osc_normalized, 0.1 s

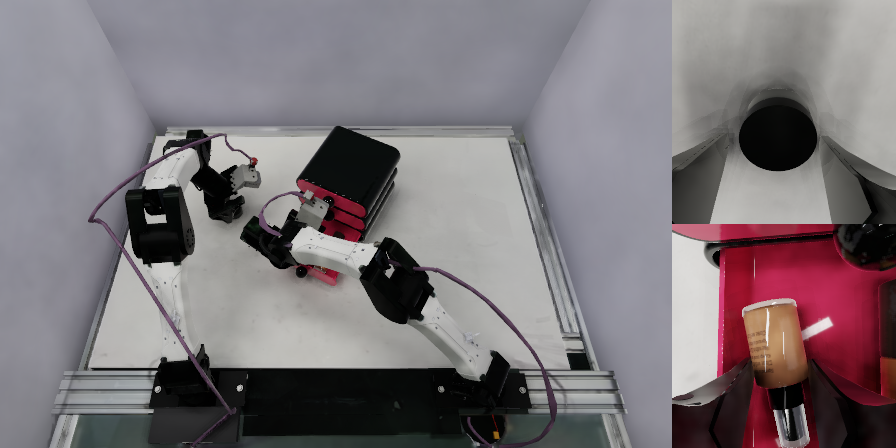R 368 97 34, 75 -25 -62, -45 -87 -20, 38. L 468 306 23, 8 -40 -91, -97 -25 3, 71. Camera -147 7 965, 51 0 -86, 0 -100 0

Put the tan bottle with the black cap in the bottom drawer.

[0.000, 0.000, 0.000, 0.000, 0.000, 0.000, -0.20, 0.002, 0.000, 0.000, 0.000, 0.000, 0.000, 0.33]
